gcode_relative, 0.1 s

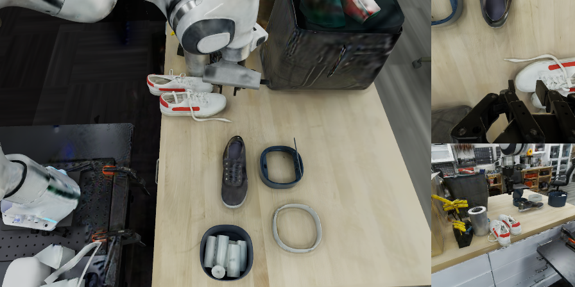R 544 252 185, -3 3 -100, -98 21 3, 37. Camera 481 -261 845, 2 46 -89, 100 -6 -1

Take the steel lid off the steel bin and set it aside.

G91 G1 X-6.4 Y25.7 Z3.2 A-0.1 B0.0 C-0.5 S36.1
